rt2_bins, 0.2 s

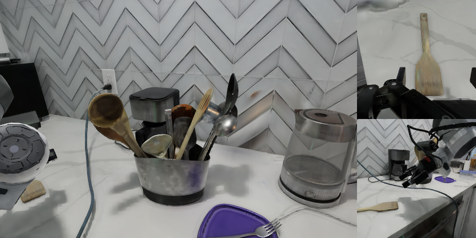R 377 186 118, 19 83 -53, 97 -23 0, 87. Camera 224 -418 436, 78 50 -38, 54 -84 -2

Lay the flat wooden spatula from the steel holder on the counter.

0 128 128 128 128 128 128 0
